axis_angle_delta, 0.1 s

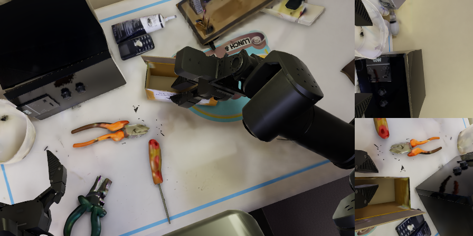R 401 -119 87, 25 48 -84, 88 -47 -1, 22. L 380 238 152, 96 -13 -26, -13 -99 0, 108. Camera 144 -16 970, 22 -9 -97, -37 -93 0

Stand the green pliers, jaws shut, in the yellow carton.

right position: 0.0 0.0 0.0; rotation: -0.57 -0.74 0.36 0.1; gripper: 2.4
